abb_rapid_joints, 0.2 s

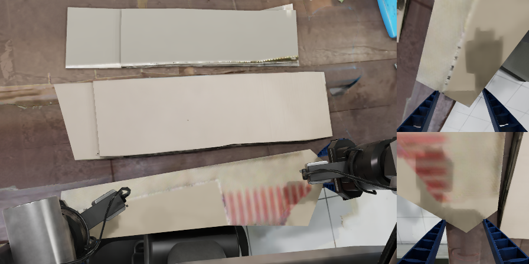R joints -30 -83 66 -133 130 -63 61, 182 -280 48, -1 2 -100, 99 12 -1, 60. L joints -6 85 -62 -146 -153 -62 -108, 86 277 47, 3 -4 -100, -85 -52 0, 71. Camera 159 202 845, 14 -23 -96, -4 -97 23
T_ROB_R: MoveAbsJ [-30.2,-82.9,66.3,-133.1,130.2,-63.0,61.4], vmax, fine, tool0;
T_ROB_R: g_MoveTo 60.5;
T_ROB_L: MoveAbsJ [-6.2,85.1,-62.3,-146.3,-152.6,-62.3,-107.5], vmax, fine, tool0;
T_ROB_L: g_MoveTo 70.6;

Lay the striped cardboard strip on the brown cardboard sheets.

T_ROB_R: MoveAbsJ [-31.4,-82.0,65.4,-132.4,128.1,-62.3,60.6], vmax, fine, tool0;
T_ROB_R: g_MoveTo 58.5;
T_ROB_L: MoveAbsJ [-8.7,84.4,-61.1,-146.1,-149.3,-62.1,-106.3], vmax, fine, tool0;
T_ROB_L: g_MoveTo 68.0;
